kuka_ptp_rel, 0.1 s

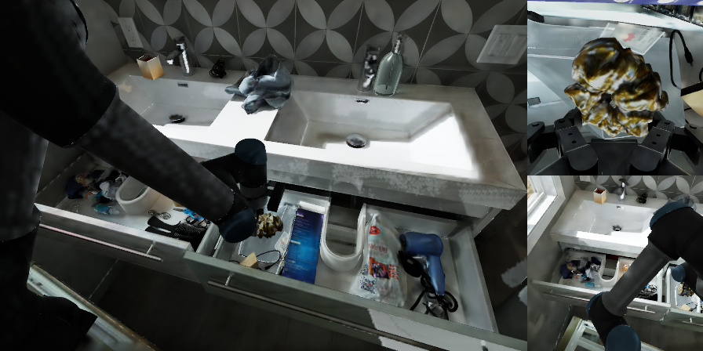R joints -228 -51 115 -151 -93 43, 444 -305 -205, -7 1 -100, -100 0 7, 69. Camera 18 -502 480, 66 25 -71, 29 -95 -6

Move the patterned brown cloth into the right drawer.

PTP_REL {A1 0.13, A2 0.05, A3 -0.20, A4 0.29, A5 -0.19, A6 0.11}
GRIP(84.5)
